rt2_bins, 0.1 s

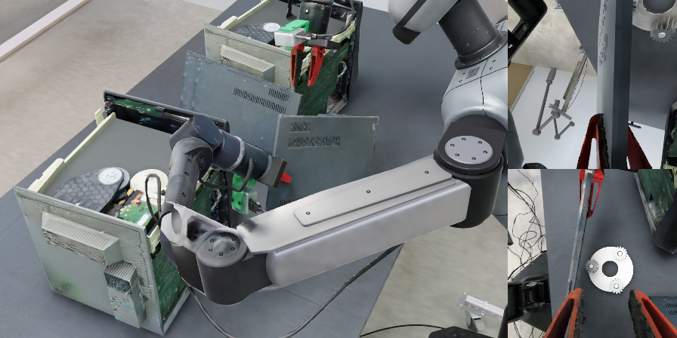R 332 25 376, -10 55 -83, 96 -18 -23, 31. L 304 156 247, -43 -59 -68, 90 -31 -30, 4. Camera -18 904 1015, 34 -65 -68, -89 -46 0

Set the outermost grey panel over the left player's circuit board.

0 128 125 125 133 120 130 169 128 132 128 123 126 130 255
